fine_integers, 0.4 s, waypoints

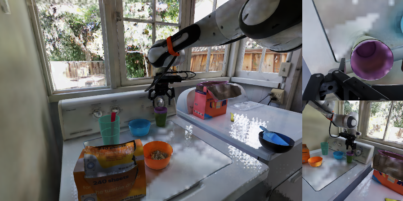R 733 74 127, -3 0 -100, 19 98 -1, 88. Camera 31 431 396, 88 -37 -29, -39 -92 -1
73317,7415,12746,-3019,-30994,52,8801

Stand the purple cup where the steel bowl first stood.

73948,7366,10946,-3120,-31226,83,8820
